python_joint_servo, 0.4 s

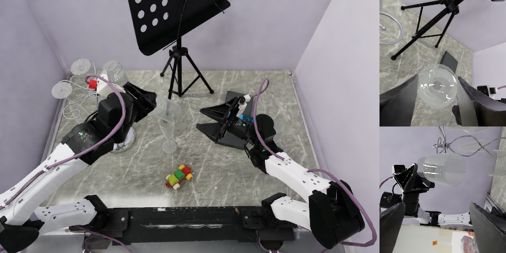R joints 23 65 29 41 -34 96, 255 -58 303, 54 84 8, 3 8 -100, 90. L joints -46 61 70 -30 -34 -57, 281 120 368, 95 -14 -28, 9 -73 67, 55. Camera -180 5 966, 52 -3 -85, -2 -100 2
right.servo_j([0.408, 1.135, 0.501, 0.721, -0.589, 1.668])
right.gripper.move(0.090)
left.servo_j([-0.796, 1.073, 1.218, -0.520, -0.602, -0.997])
left.gripper.move(0.055)

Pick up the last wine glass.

right.servo_j([0.287, 1.012, 0.637, 0.036, -0.660, 1.277])
left.servo_j([-0.714, 1.322, 1.505, -0.585, -0.546, -0.691])
left.gripper.move(0.038)
